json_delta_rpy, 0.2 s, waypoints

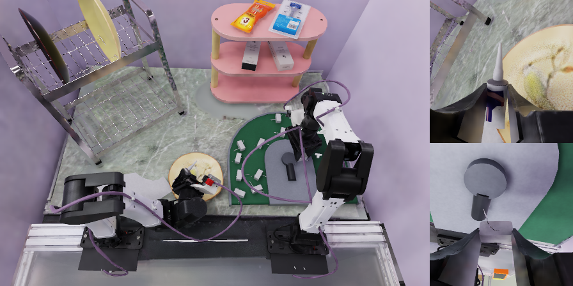R 281 -329 107, -4 4 -100, 32 -95 -5, 38. L 206 73 86, 98 -11 -16, -19 -73 -65, 26. Camera -175 -9 962, 50 -1 -87, 2 -100 3

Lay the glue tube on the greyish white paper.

{"right": {"position": {"x": -77.9, "y": -91.8, "z": 0.0}, "rotation": {"roll": -1.5, "pitch": -2.9, "yaw": 18.8}, "grip": 0.00}, "left": {"position": {"x": 0.3, "y": 0.9, "z": -0.8}, "rotation": {"roll": -0.2, "pitch": 0.3, "yaw": 0.1}, "grip": 0.00}}
